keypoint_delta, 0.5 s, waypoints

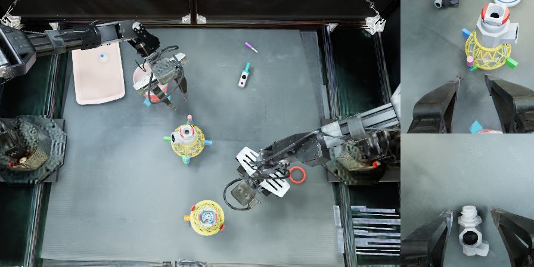R 152 913 114, -18 96 -19, -72 0 70, 48. L -52 815 317, 48 65 -59, -80 4 -60, 26. Camera 934, 1 96 27, 100 -1 0

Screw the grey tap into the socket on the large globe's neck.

R505503500503501499497500505 L499500500497501497504501503
